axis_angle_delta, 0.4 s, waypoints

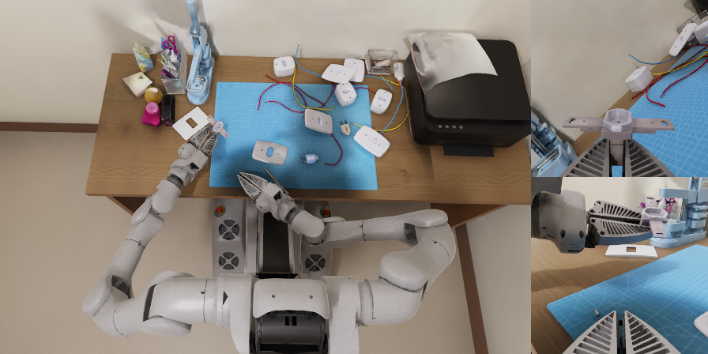R 425 121 28, 64 70 -31, 74 -67 0, 4. L 589 222 85, 88 -45 -16, -45 -68 -57, 12. Camera -15 55 1252, 34 -1 -94, 1 -100 2

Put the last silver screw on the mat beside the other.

right position: 0.4 0.2 -0.8; rotation: 0.61 -0.79 -0.05 0.4; gripper: 0.2
left position: 0.0 0.0 0.0; rotation: 0.74 0.15 0.66 0.1; gripper: 0.0
